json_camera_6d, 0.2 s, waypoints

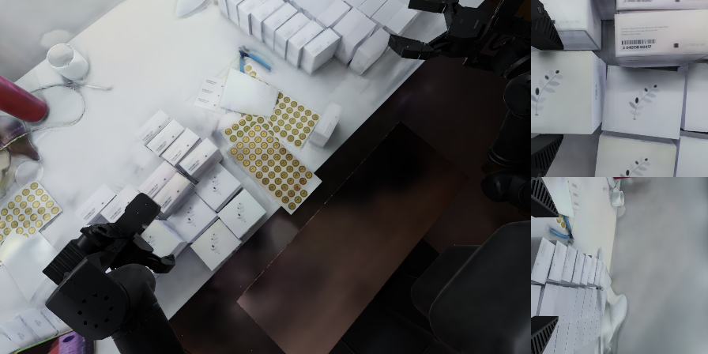R 294 -366 614, -83 -42 36, 50 -85 17, 108. L -274 173 663, 0 21 98, 77 62 -13, 94. Camera 763, 0 -21 -98
{"right": {"position": [0.294, -0.366, 0.614], "rotation": [-0.237, -0.319, -0.917, 0.502, -0.849, 0.165], "gripper": 0.108}, "left": {"position": [-0.274, 0.173, 0.663], "rotation": [0.633, -0.756, 0.166, 0.774, 0.619, -0.134], "gripper": 0.094}}

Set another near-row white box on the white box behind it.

{"right": {"position": [0.294, -0.366, 0.614], "rotation": [-0.237, -0.319, -0.917, 0.502, -0.849, 0.165], "gripper": 0.108}, "left": {"position": [-0.273, 0.173, 0.664], "rotation": [0.635, -0.755, 0.167, 0.773, 0.620, -0.134], "gripper": 0.102}}
